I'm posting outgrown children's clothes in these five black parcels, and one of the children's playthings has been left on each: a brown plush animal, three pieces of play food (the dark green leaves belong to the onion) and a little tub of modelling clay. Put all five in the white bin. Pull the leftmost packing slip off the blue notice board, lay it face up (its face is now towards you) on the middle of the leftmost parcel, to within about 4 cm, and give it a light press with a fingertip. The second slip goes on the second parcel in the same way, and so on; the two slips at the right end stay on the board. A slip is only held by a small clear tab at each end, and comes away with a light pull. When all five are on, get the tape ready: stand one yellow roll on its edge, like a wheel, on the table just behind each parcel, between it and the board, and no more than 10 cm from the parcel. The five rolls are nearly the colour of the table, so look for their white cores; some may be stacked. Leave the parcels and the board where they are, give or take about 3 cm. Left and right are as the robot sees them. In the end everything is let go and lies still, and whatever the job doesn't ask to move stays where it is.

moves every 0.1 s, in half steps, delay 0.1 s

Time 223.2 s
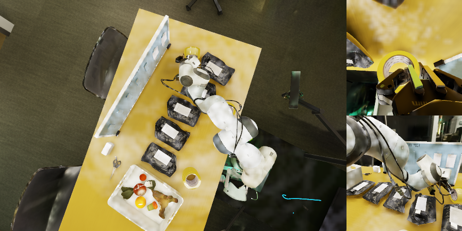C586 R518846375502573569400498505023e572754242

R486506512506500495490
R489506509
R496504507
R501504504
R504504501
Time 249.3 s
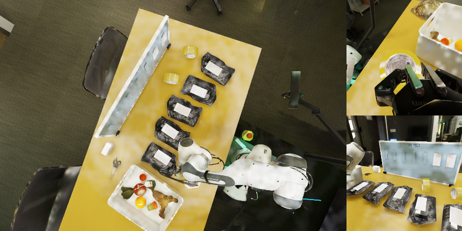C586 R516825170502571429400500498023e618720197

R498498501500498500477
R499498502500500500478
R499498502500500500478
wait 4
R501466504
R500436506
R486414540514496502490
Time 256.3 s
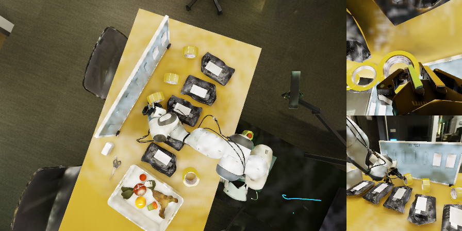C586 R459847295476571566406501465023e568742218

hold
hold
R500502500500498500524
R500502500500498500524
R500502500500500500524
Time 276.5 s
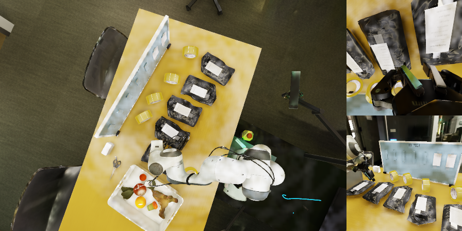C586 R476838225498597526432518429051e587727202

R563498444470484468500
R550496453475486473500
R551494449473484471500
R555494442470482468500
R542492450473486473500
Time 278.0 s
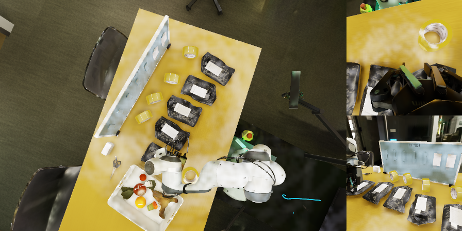C586 R510837199547588496464515408056e586727201

R525498445469488472500
R525496445469488472500
R509496457475492480500
R503496461476494484506
R503496463477494485506
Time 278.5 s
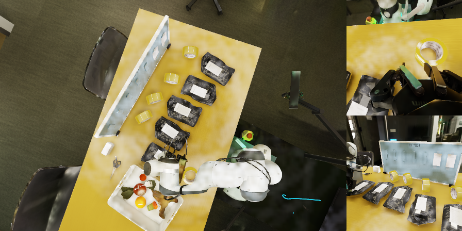C586 R517838192559580491472510405057e583729201

R503494463477496485500
R500494466479496487500
R497494468481496488500
R495494469482498490500
R495494469482498490500
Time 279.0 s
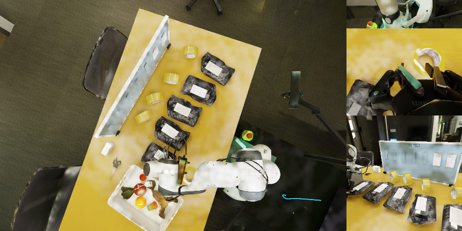C586 R521838189565575489476507403062e581730201

R494494471482498490500
R492494472482498490500
R488496478483500493500
R483496480485500493500
R481494482487502496500
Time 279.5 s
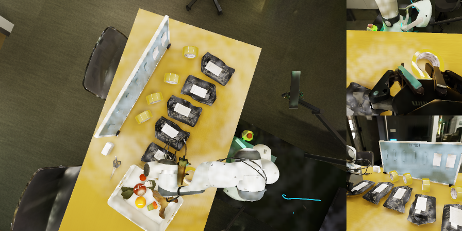C586 R523838187568572488477505403062e580731201

R480494483489502497500
R480494483489502497500
R483496488490502497500
R486498492492500498500
R492500498
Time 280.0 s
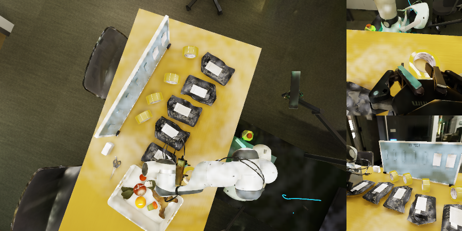C586 R521837185569571484477501403062e578732202

hold
hold
hold
R504498501
hold
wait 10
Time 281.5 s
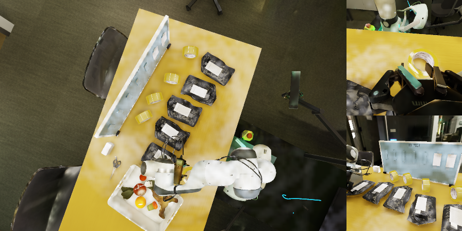C586 R521837185569570483477500403062e576733202

hold
hold
hold
hold
hold
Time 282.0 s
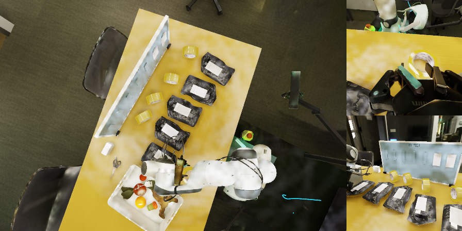C586 R522837185570570484477500403062e577732202

hold
R509518499
R519536500
R528546498
R530550497
R531544495
R529538494
R528536492
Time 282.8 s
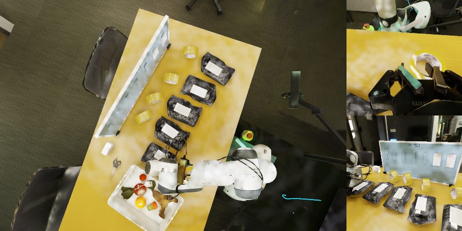C586 R527845184571569484477501403062e577732202

R526534491500500506500
R517524493
R508514494
R500506494498502506460
R495504494498502506460
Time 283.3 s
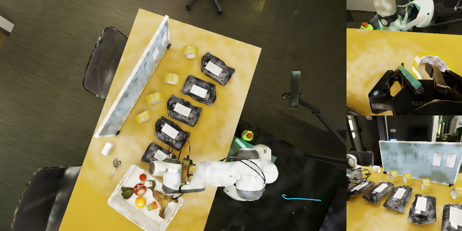C586 R531849183570569484477501403059e579731201

R495502496499500504460
R498502499499500502460
R498502499500500500460
R499502498500500500469
R498502499500500500478
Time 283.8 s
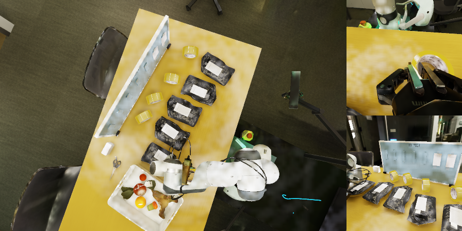C586 R531849183569571484477500403022e581730201

R498502499500500500478
R500502500500500500478
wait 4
R496474501
R495444503499500502490
R466416517498494514490
R440392534496488526490
R424390544494486532490
R423402554496484534490
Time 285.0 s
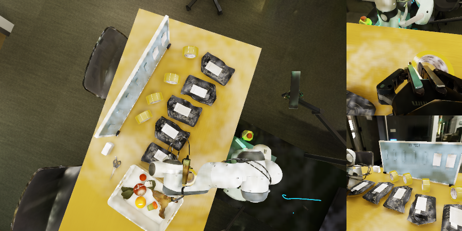C586 R523840185560578484480495402022e585728200

R433422555497486530490
R433440557497484530490
R428452559499484531490
R431458556501484530490
R426460559501484532490
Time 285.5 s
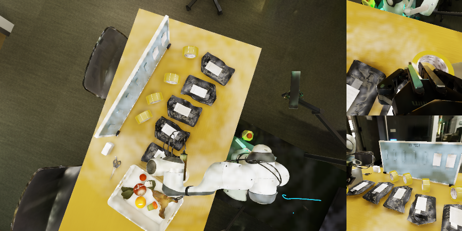C586 R510829192543589484489487401022e592725200

R421458560500482534490
R429462556501484530490
R426462559501484532490
R423464560502484534490
R431468554501486530490
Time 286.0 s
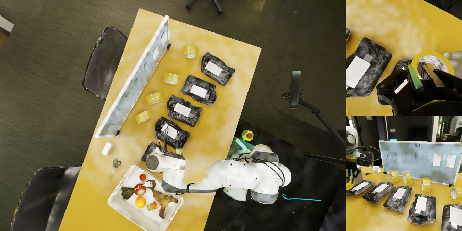C586 R496824200523596484501483401022e594724201

R429472554501484530490
R424474552498484533490
R430478545499486529490
R425480546497486530490
R421482545494486534490
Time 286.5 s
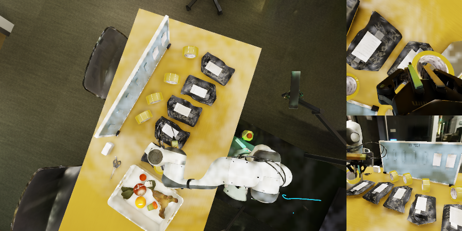C586 R483821208504599485512485402022e595724202

R428486539493486529490
R425496542494486532490
R420504544494484532490
R426508538496486528490
R423514541495486530490
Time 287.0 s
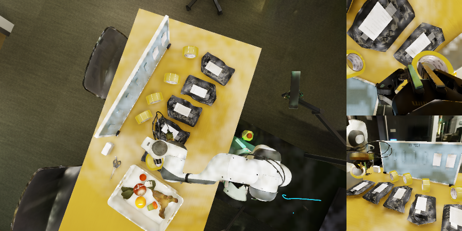C586 R469819216483597482524486404022e594725203

R416516541494484532490
R424516537493486529490
R421522541495486530490
R414524543494484534490
R419522538495486530490
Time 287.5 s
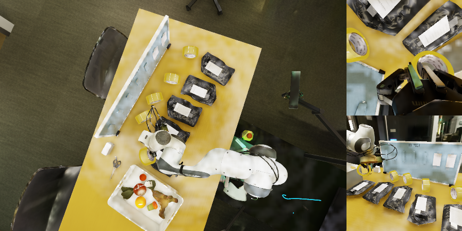C586 R457821223465591477534490406022e589727207

R413526538494484532490
R405528536494484534490
R407526532494484532490
R407538532493484531490
R407546532493484531490
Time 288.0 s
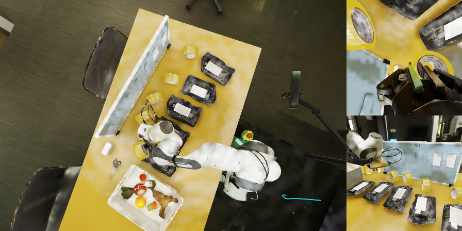C586 R445827230450582472542495409022e581732212

R407552532493484531490
R419560526494488525490
R434560518494490519490
R446554506496492513490
R454542501497494511490
